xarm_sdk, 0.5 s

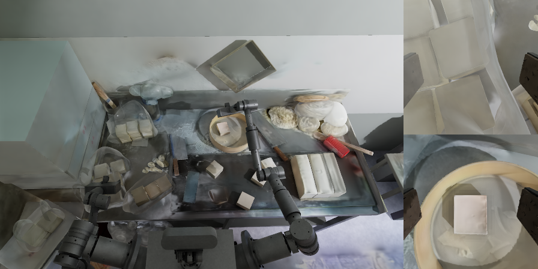R 793 -210 204, 49 13 -86, 24 -97 0, 78. L 365 454 148, 54 2 -84, 2 -100 -1, 78. Camera -99 -24 1400, 52 -2 -85, -2 -100 1
right.set_servo_cartesian([793.1, -210.0, 204.4, -179.7, -30.4, 13.8])
right.set_gripper_position(846)
left.set_servo_cartesian([364.9, 454.3, 147.6, -179.2, -33.0, 1.0])
left.set_gripper_position(848)

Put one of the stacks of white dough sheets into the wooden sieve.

right.set_servo_cartesian([773.6, -217.1, 187.7, -178.8, -28.9, 14.6])
right.set_gripper_position(850)
left.set_servo_cartesian([364.9, 454.3, 147.6, -179.2, -33.1, 1.0])
